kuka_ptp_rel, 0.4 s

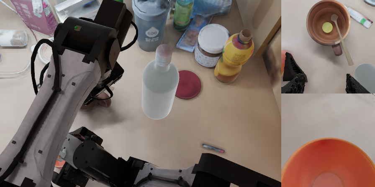R joints 60 113 50 31 0 1, 255 197 60, 45 73 -52, 85 -52 0, 93. L joints -27 109 107 -81 -14 -61, 362 97 193, 21 16 -96, 58 -81 -1, 49. Camera 60 30 828, 39 -5 -92, -12 -99 0

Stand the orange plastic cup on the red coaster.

R: PTP_REL {A1 0.00, A2 0.08, A3 0.00, A4 0.20, A5 -0.02, A6 0.00}
R: GRIP(69.0)
L: GRIP(50.1)
